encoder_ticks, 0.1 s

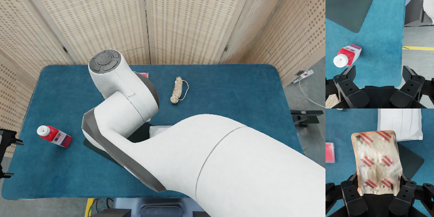R joints 21 11 20 -115 -5 127 85, 452 136 236, 3 2 -100, -100 -8 -3, 67. L joints 18 -40 19 -154 13 115 71, 269 460 298, 0 0 -100, -100 -1 0, 85. Camera 209 5 860, 40 1 -92, 3 -100 0
2291,2170,2279,735,1988,3498,3014,67,2248,1596,2261,301,2199,3353,2852,85

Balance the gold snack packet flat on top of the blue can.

2344,2242,2298,809,1950,3472,3073,27,2248,1596,2261,301,2199,3353,2852,85
